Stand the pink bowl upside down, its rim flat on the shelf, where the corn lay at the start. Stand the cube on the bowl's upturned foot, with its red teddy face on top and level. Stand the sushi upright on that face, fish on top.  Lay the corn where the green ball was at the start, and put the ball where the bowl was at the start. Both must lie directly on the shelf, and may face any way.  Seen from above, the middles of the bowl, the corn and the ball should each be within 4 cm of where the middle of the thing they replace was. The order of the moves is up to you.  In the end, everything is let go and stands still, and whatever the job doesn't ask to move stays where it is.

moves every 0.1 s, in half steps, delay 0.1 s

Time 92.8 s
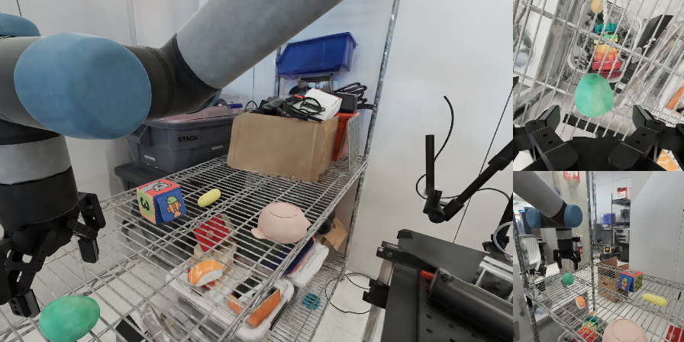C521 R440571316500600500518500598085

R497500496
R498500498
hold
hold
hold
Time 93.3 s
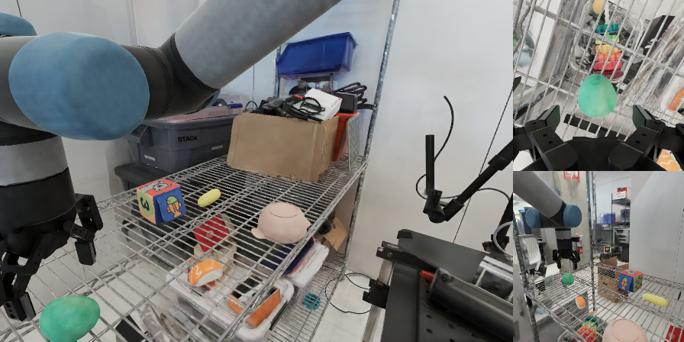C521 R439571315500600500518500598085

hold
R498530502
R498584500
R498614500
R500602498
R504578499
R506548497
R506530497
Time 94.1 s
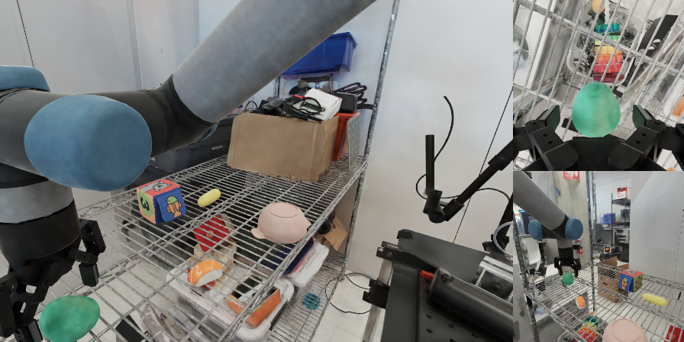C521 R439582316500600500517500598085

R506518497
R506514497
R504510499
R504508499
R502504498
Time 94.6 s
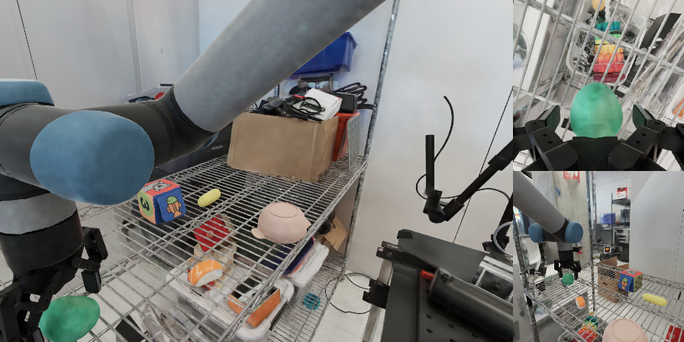C521 R439585315500600500517500598085

hold
hold
hold
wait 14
R498498502500500500460
R500498502500500500460
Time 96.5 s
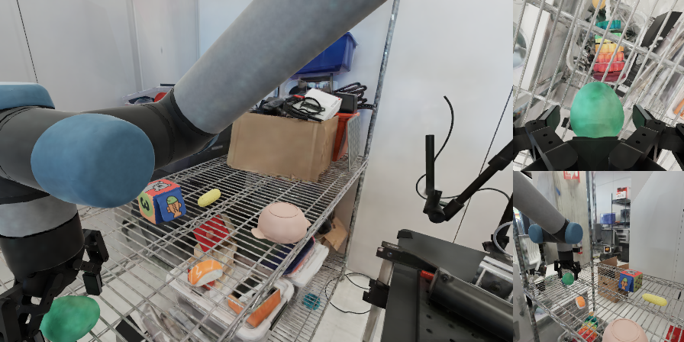C521 R439585315500600500518500598085

R500498502500500500460
hold
R500500500500500500460
R500500500500500500460
R500502500500500500460
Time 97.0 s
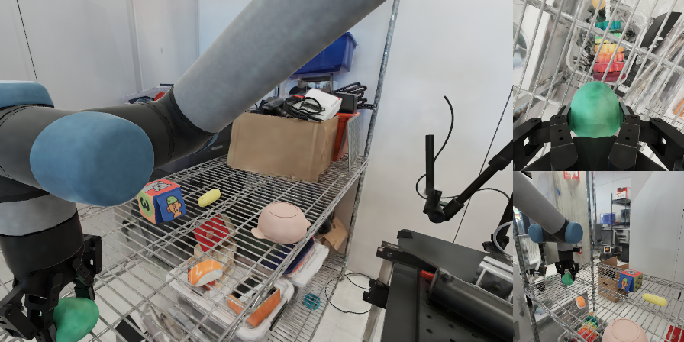C521 R439585315500600500518500598049

R500502500500500500460
R500502500500500500460
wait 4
R500482500
R500464500
R501456506
R501450510
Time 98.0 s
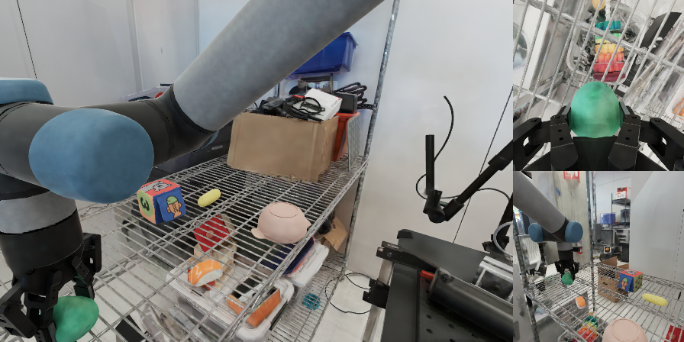C521 R439584315500600500518500598049

R501460512500502500490
R500468514500506500490
R501478510
R501486508
R501490506
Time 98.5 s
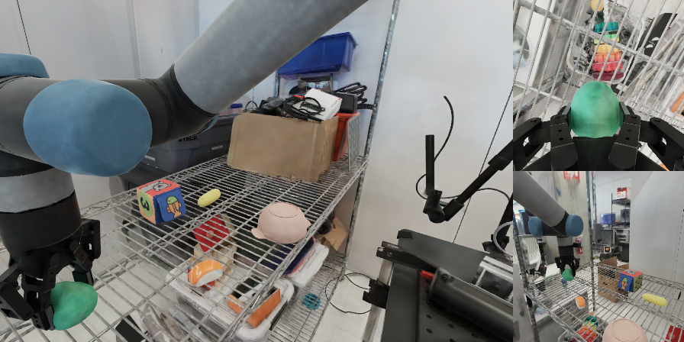C521 R439578316500600500519500598049

R501494504
R501494504
R501496504
R500496502
hold
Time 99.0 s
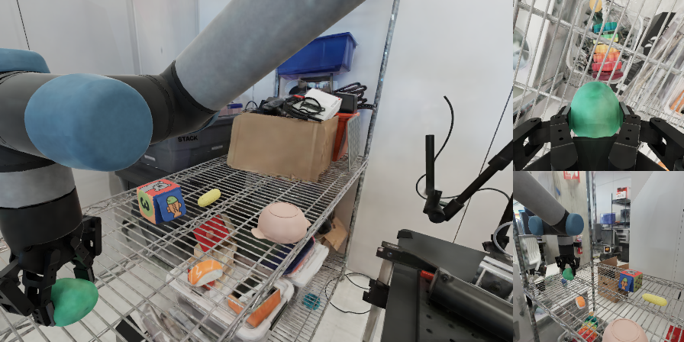C521 R439578317500600500520500598049

hold
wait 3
R499508560500510500490
R505520674500532500490
R511526733500542500490
R513526705500538500490
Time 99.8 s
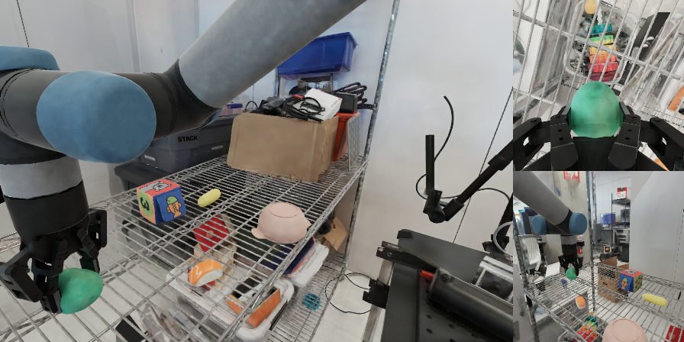C521 R439577325500600500525500597049

R514522647500528500490
R512518584500516500490
R507514541500508498490
R506512519
R503512506
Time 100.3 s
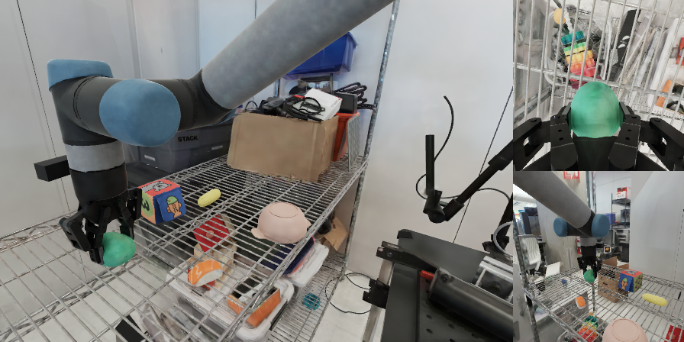C521 R440579346500600500538500593049

R504510502
R502508498
R500504496
hold
hold
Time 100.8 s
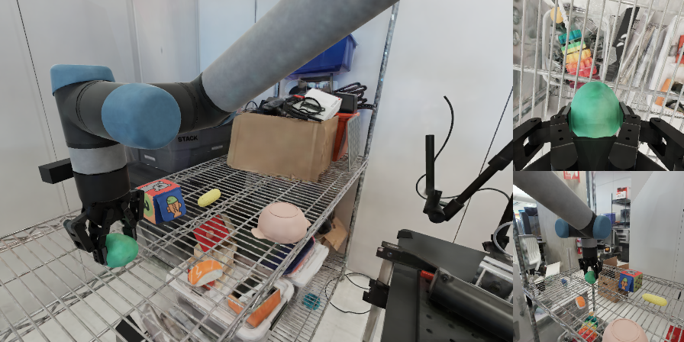C521 R441581347501600500538500592049

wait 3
R500506498
R500512498
R500520500
R500526500
R500524498
R500522498
R502516498500500500531
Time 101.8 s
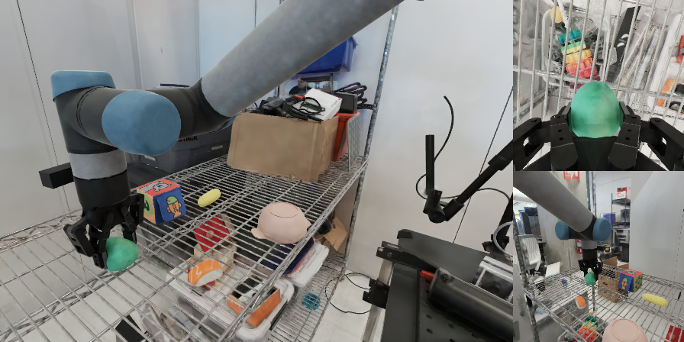C521 R440583347500600500538500592049

R502512498500500500531
R502508498500500500531
R502506500500500500531
R502506500500500500528
R502504500500500500513
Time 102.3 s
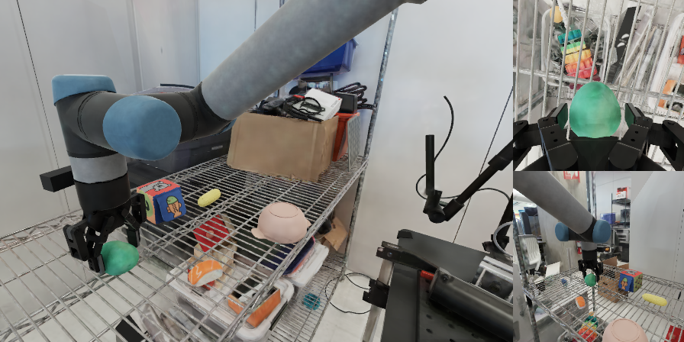C521 R441584347500600500538500592073

hold
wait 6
R500484500
R500470500
R500442502
R497418506
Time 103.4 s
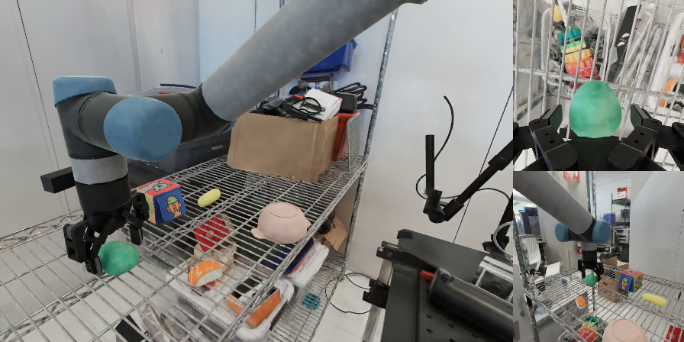C521 R441584347501600500538500592080

R497402522500516502505
R497394538501532504505
R499406544503540506505
R498422546503542506505
R497442538503534506500
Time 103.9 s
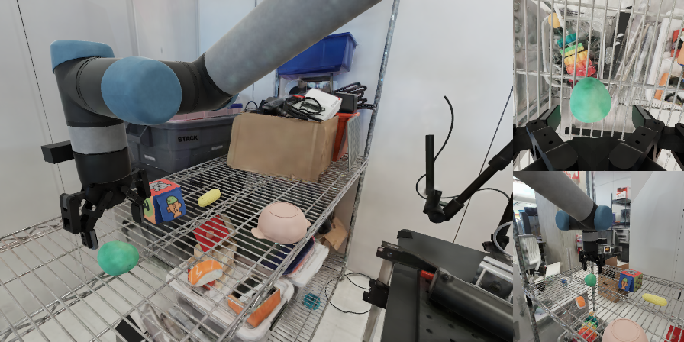C521 R441572349500600500547500588084

R497456528501526504500
R498468520501516504500
R497476512502510502500
R497480510
R497484506
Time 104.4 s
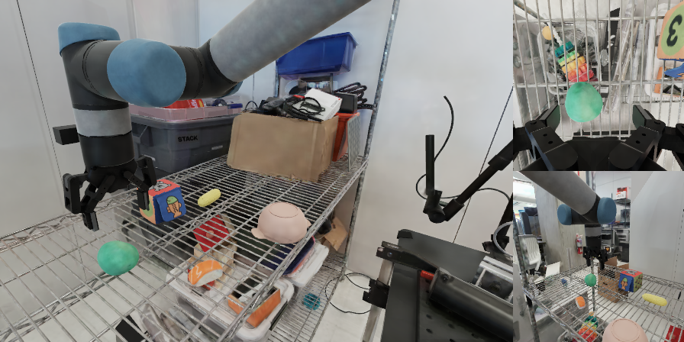C521 R441568353499600501558500582085

R497484506
R497486506
R498490504
R498494502
hold
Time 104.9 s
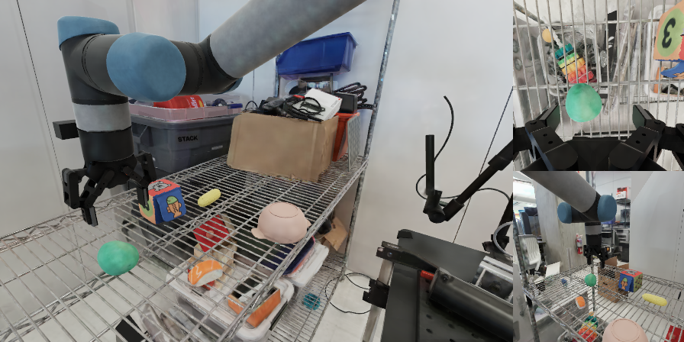C521 R441566354498600502559500581085

hold
hold
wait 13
R498504518
R493506570500502500500
R491508638500506500500
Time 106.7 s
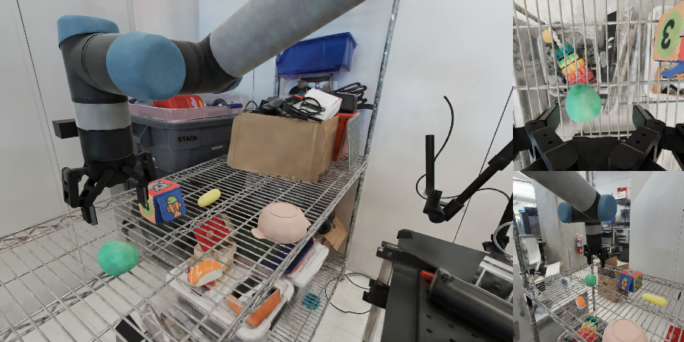C521 R441566354498600502558500581085

R497510705500510502500
R508512747500512502500
R511510703500510502500
R521510692500510502500
R522508652500508500500
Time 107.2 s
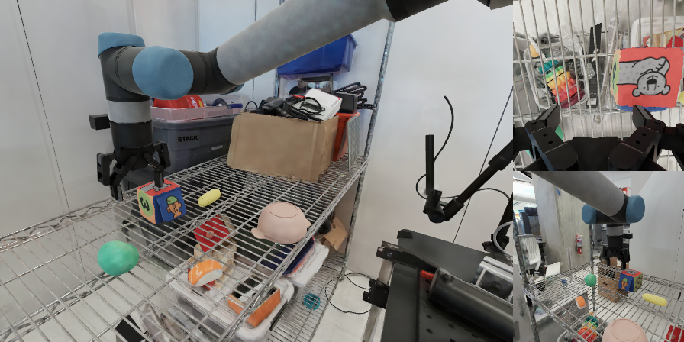C521 R440568381498600502562500579085

R519504607500506500500
R513502570
R509498539
R505498523
R502496512
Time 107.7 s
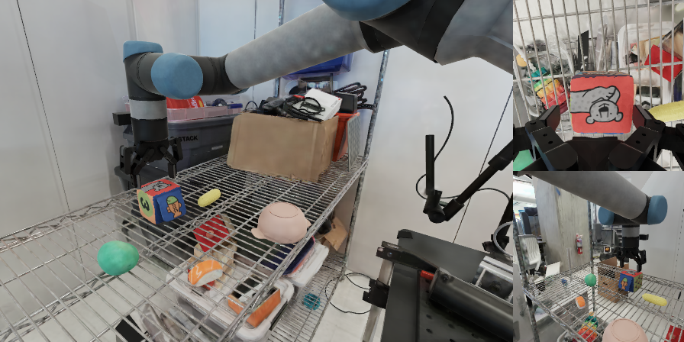C521 R442569396498600502564500577085

R503496508
R501496506
R501498504
hold
hold
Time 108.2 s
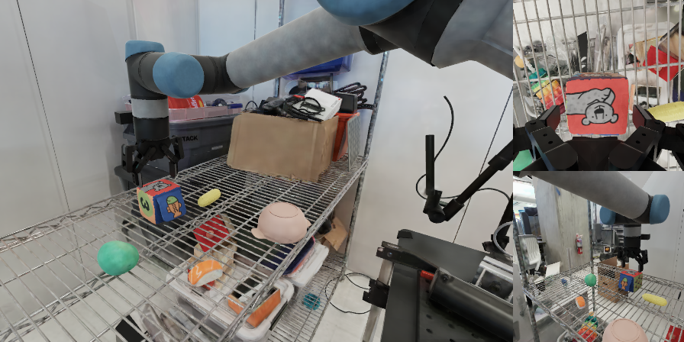C521 R443569397498600502564500577085

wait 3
R500520500
R498554502500494500500
R498572502500494500500
R500566502500494500500
R500548500
R500530500
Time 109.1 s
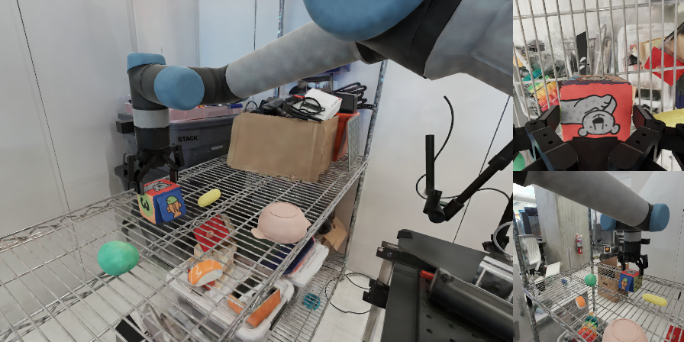C521 R442575398498600502563500578085

R502516500
R502510498
R502506498
hold
hold
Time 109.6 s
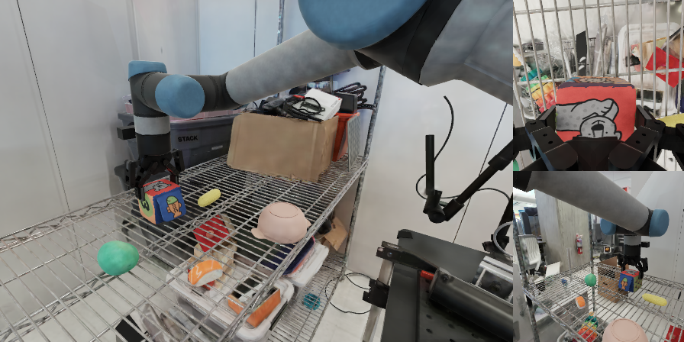C521 R442578398498600502562500579085

hold
hold
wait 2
R498496502500500500460
R498496502500500500460
R498496502500500500460
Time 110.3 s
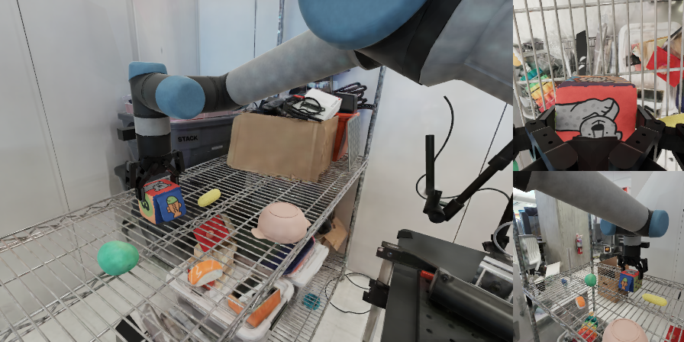C521 R443578397498600502562500579085

hold
R500500500500500500460
R500502500500500500460
R500502500500500500460
R500502500500500500460
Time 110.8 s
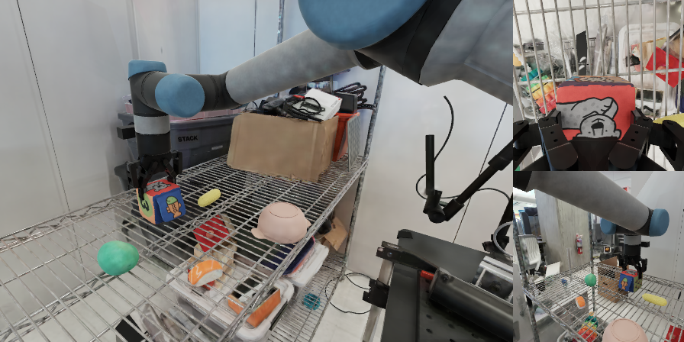C521 R442577398498600502562500579067

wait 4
R500484500
R500466500
R506456499
R510448497
R510452499502498500490
R512460499502496500490
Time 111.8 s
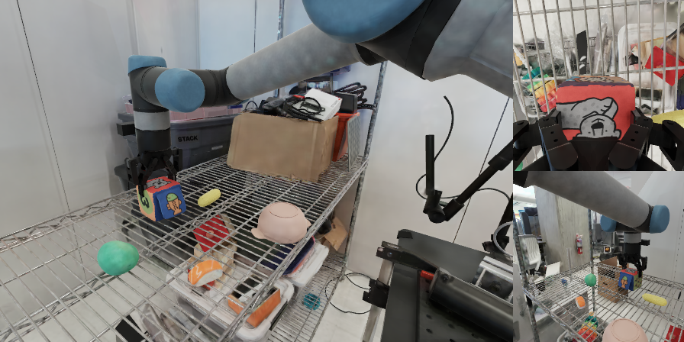C521 R443575397498600501562500579067

R508470499
R506478501
R504482500
R502486500
R502486500
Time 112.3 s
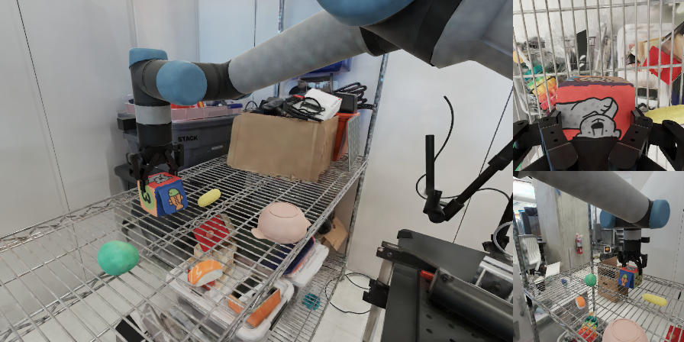C521 R444572397498600502561500579067

R500488502
R500488502
R500490502
R500494500
hold
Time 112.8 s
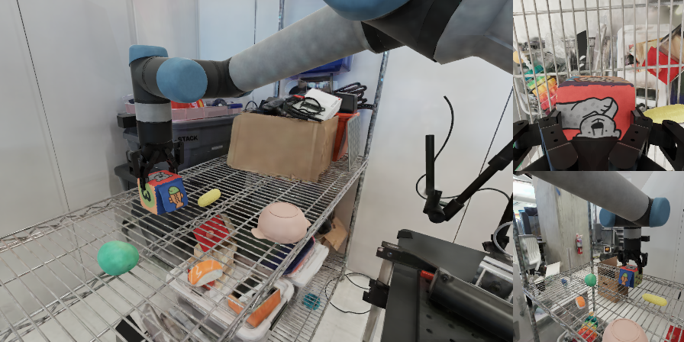C521 R444570397498600502561500580067

hold
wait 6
R506502503500498500490
R523496507500494500490
R553490515500486500490
R586478521500476500490
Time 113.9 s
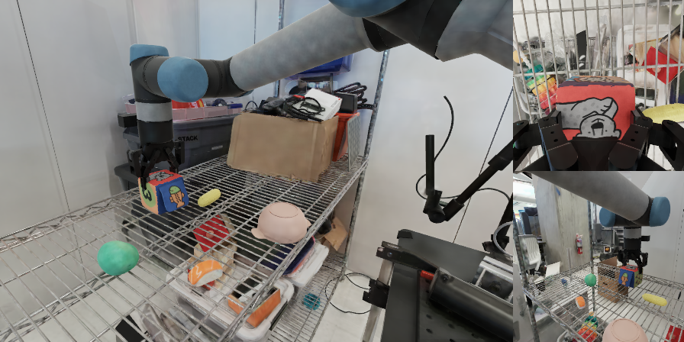C521 R445570397498600502560500580066

R624470525500468500490
R656462523500460500490
R688460515500452500490
R709460502500448502490
R726462484500444502490
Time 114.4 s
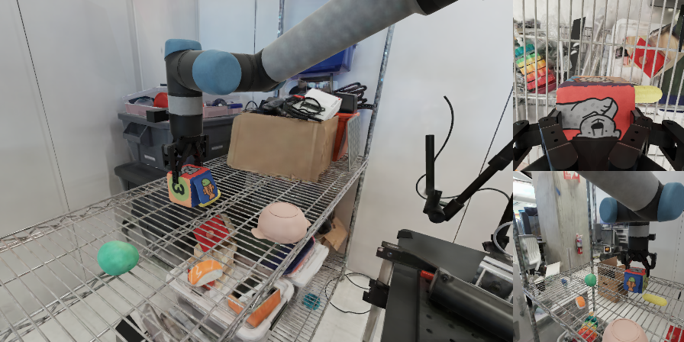C521 R464566401498600502545500589066

R734466464500442502490
R732470448500444502490
R722478433500446500490
R703484424500450500490
R677490423500456500490
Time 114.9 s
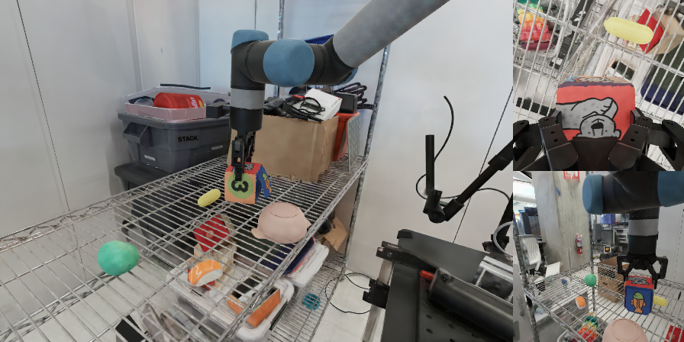C521 R499562396497600500517500598066

R646492429500462502490
R606496445500472502490
R567496462500482502490
R539498479500490500490
R519498490
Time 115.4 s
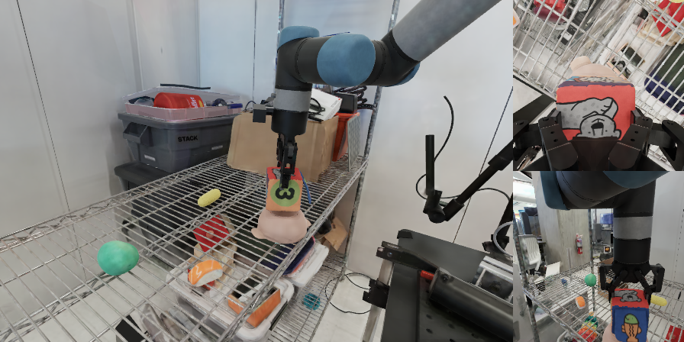C521 R519561386497600499499501600067

R509498495
R504498499
hold
hold
hold
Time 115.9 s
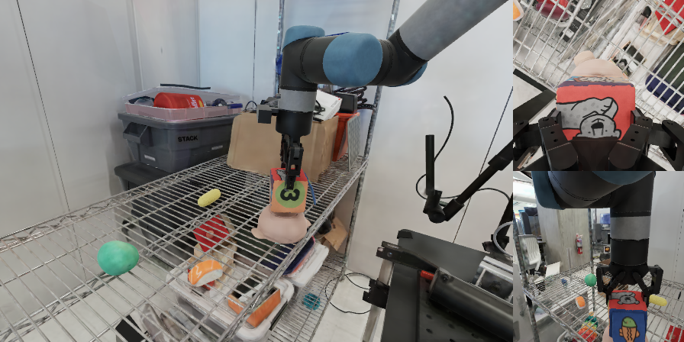C521 R521561385497600499498500600067

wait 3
R498506502
R498514502
R498520502
R498526500
R498526498
R500524498
R500518498500500500518
R500514498500500500518
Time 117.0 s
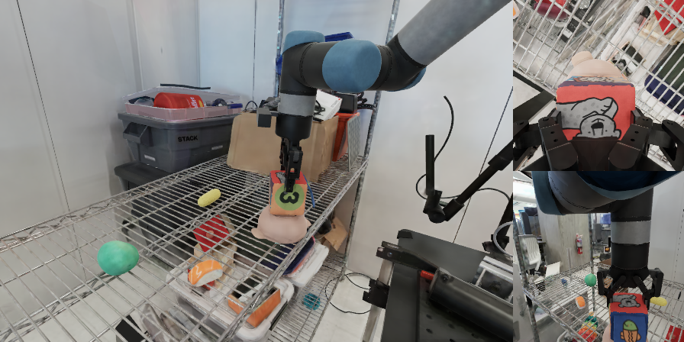C521 R521563386497600500498500600067

R500512498500500500518
R500510498498500500518
R500508496498500500517
R500506496
R500504498
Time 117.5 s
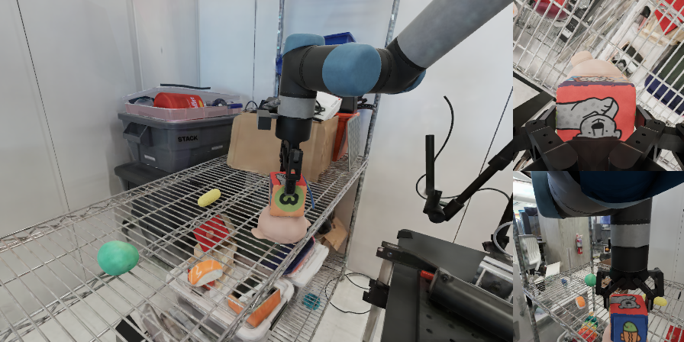C521 R521564385496600500498500600085

hold
hold
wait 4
R498482502
R498468502
R493440495502484500471
